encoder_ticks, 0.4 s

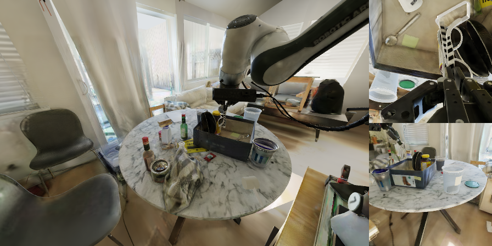R joints 24 -13 -21 -143 -48 138 91, 510 -46 254, 29 -41 -87, 81 58 0, 8. Camera 192 455 454, 71 -54 -45, -61 -79 -3
2318,1896,1813,426,1499,3617,3083,8

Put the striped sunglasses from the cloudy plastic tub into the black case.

2316,1899,1814,435,1494,3611,3089,0
